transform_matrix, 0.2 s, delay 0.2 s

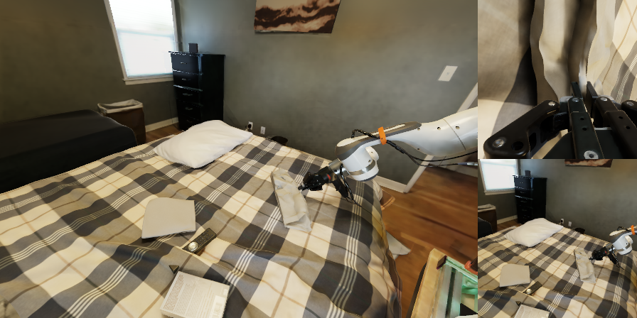R 588 -234 65, 52 49 -70, 44 56 71, 9. Camera 292 488 645, 62 -59 -52, -66 -75 5
matrix: -0.738 0.436 0.516 0.588 0.671 0.559 0.487 -0.234 -0.076 0.705 -0.705 0.065; gripper: 0.009

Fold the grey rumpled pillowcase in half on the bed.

matrix: -0.739 0.446 0.505 0.585 0.670 0.566 0.480 -0.232 -0.072 0.693 -0.717 0.066; gripper: 0.000
